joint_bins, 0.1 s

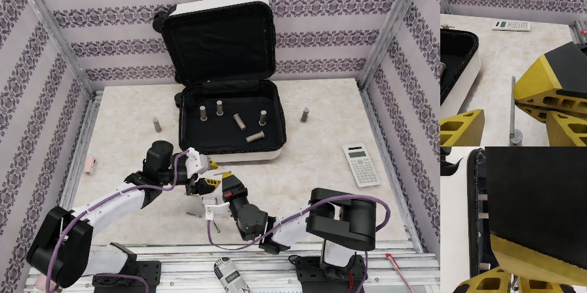R joints 71 95 24 70 52 -91, 235 -5 170, 94 35 -1, 1 3 100, 3. L joints -27 75 36 10 47 22, 239 26 173, 15 -92 -35, -99 -17 1, 45. Camera -174 -15 977, 54 3 -84, -2 -100 -4

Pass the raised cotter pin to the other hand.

128 128 128 128 128 128 0 129 128 127 128 129 127 0
